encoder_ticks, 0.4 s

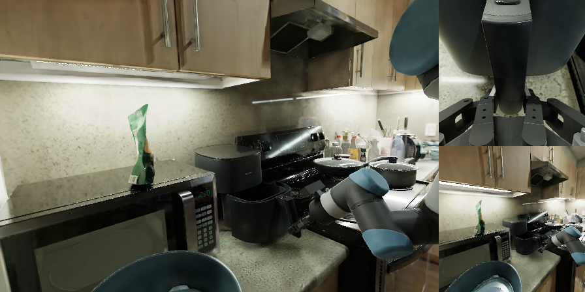R joints -216 -65 136 -198 -64 -30, 569 -109 69, 71 4 -71, 5 -100 0, 30. Camera 171 466 450, 81 -57 -14, -58 -81 -5
-407,1311,3590,-210,1324,1712,30

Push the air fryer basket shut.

-402,1318,3581,-210,1322,1716,0
